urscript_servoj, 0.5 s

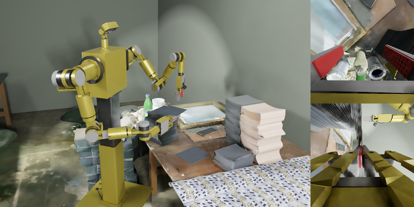R joints -83 95 -118 83 87 -47 4, 477 56 251, 24 97 0, 1 0 100, 1. L joints -123 -84 109 -115 -26 142 -32, 413 425 261, -1 0 -100, -4 -100 0, 83. Camera 949 -1611 987, -32 88 -34, 94 35 0
servoj([-1.4411, 1.6582, -2.0682, 1.4571, 1.5173, -0.8218, 0.0685]) # right
rq_move(251) # right
servoj([-2.1433, -1.4644, 1.9041, -2.0085, -0.4532, 2.4865, -0.5596]) # left
rq_move(0) # left

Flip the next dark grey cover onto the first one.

servoj([-1.4072, 1.6446, -2.0797, 1.4680, 1.5065, -0.8165, 0.1215]) # right
rq_move(255) # right
